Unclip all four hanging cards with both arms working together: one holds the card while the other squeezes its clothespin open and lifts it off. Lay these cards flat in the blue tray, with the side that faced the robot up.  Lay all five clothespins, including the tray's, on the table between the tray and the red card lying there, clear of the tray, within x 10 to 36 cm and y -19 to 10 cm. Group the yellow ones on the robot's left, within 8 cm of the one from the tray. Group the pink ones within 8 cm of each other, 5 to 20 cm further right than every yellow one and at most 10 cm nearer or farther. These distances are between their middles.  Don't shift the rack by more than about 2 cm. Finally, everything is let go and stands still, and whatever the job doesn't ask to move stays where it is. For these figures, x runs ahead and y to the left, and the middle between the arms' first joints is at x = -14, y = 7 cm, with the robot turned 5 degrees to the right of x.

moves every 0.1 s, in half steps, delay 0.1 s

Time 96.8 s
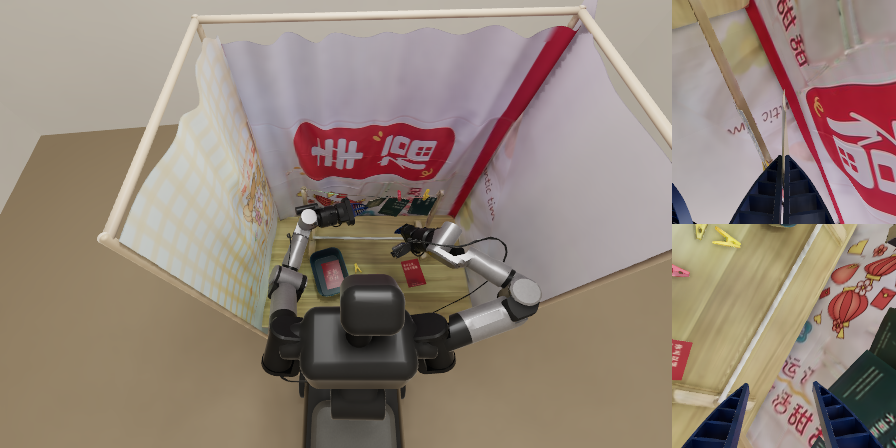C562 R558782387467584544454445570049e625717307 L527782424591520536472467590001e446768336

R512410543495528514500
R504412550497524512500
R503412554499518510500
R497412562499514510500e469506555
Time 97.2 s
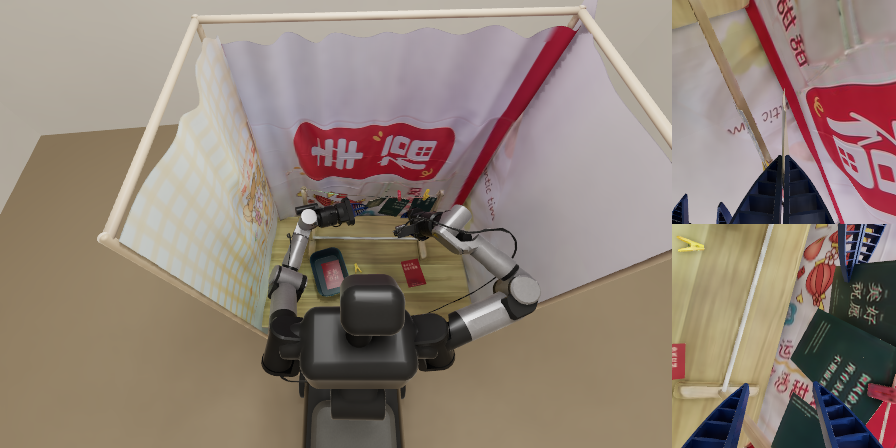C562 R561765396469583546473445579049e622714312 L527782424591520536472467590001e446768336

R496414569499512508500e459502562
R490416575501506506500
R491416579
R492450547
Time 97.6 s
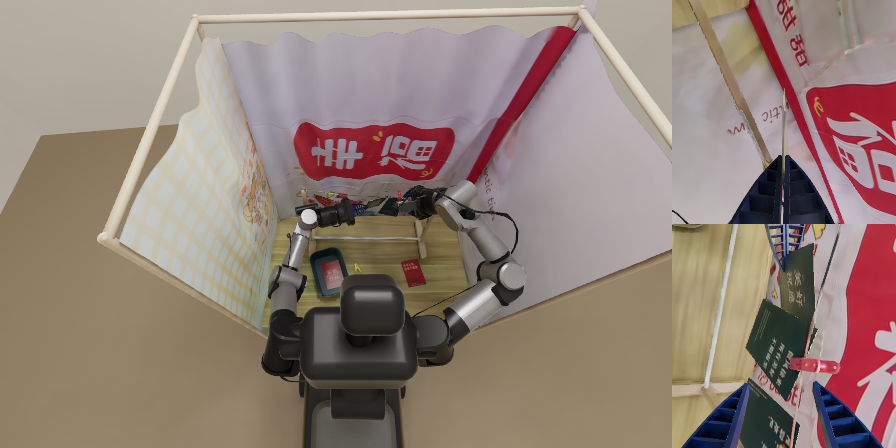C562 R561749410468582547481445582049e614714323 L527782424591520536472467590001e446768336

R493482515
hold
hold
hold
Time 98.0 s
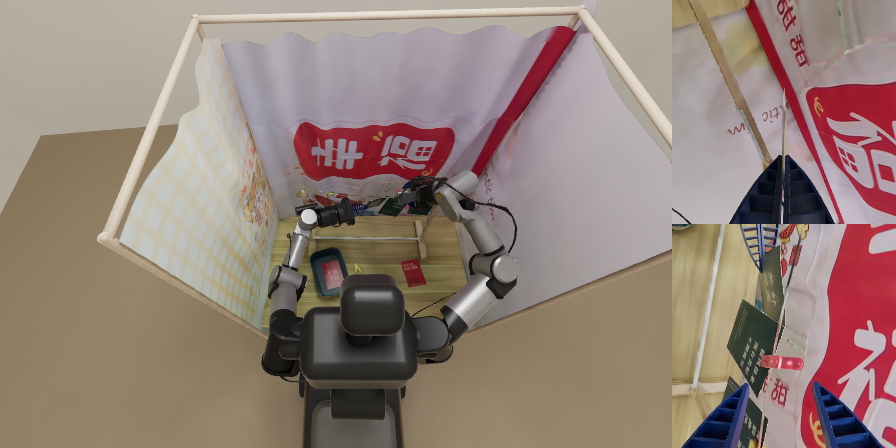C562 R560744414468582548481445581049e609713327 L527782424591520536472467590001e446769336

hold
L489498491e493510493
L462496475500502498499e482530475
L429500468e473544464
L430504480500496500499e477536468
L463502493e488518483
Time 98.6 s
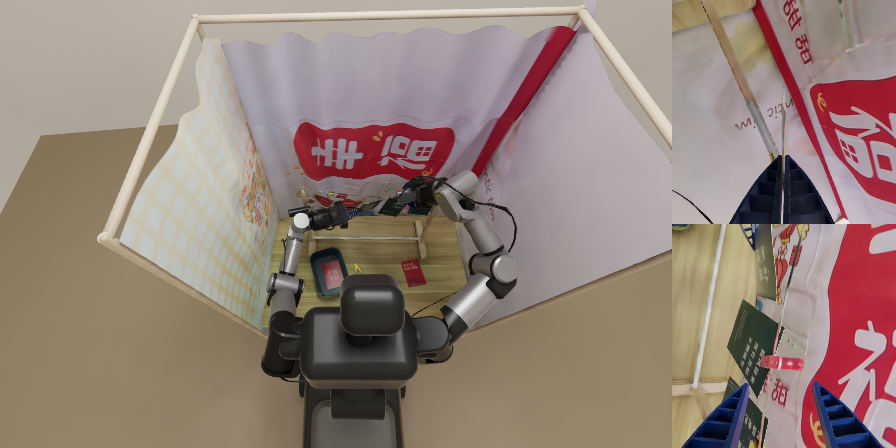C562 R560744414468582548481445581049e609713327 L518781419592520535472467590001e443773332

L492500499
hold
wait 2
L503510490501506508499e496494504
L507538463501520530499e489478515
